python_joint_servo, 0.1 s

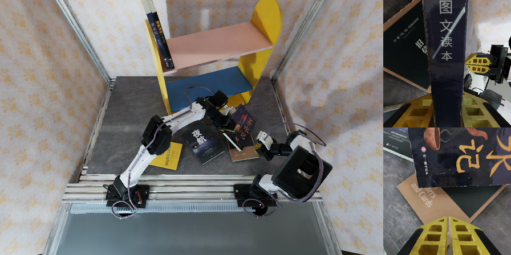R joints -41 78 38 -56 -41 -99, 201 -332 65, 36 55 -75, 83 -55 -1, 0. L joints -46 140 126 -44 44 -33, 282 -207 112, -29 -72 -63, -34 -54 77, 15. Camera -112 1 854, 48 0 -87, -1 -100 0
right.servo_j([-0.718, 1.361, 0.665, -0.986, -0.722, -1.735])
right.gripper.move(0.000)
left.servo_j([-0.804, 2.448, 2.191, -0.776, 0.766, -0.584])
left.gripper.move(0.015)

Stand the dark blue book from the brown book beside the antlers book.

left.servo_j([-0.817, 2.378, 2.101, -0.698, 0.711, -0.595])
left.gripper.move(0.000)
